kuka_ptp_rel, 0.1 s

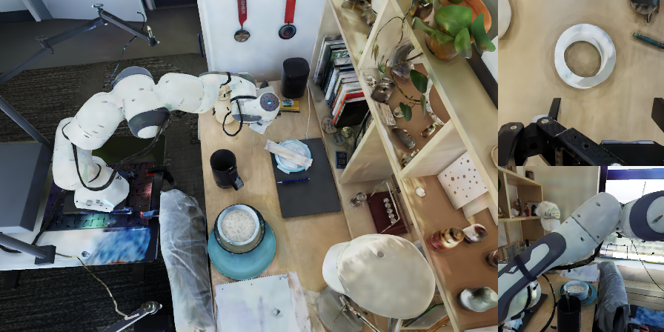R joints 7 44 13 -93 22 141 75, 666 281 66, 0 42 -91, 98 19 9, 88. Camera 543 -564 1273, 3 46 -89, 100 -7 0

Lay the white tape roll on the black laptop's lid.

PTP_REL {A1 0.15, A2 0.25, A3 0.51, A4 -0.42, A5 0.73, A6 0.92, A7 1.08}
GRIP(88.8)
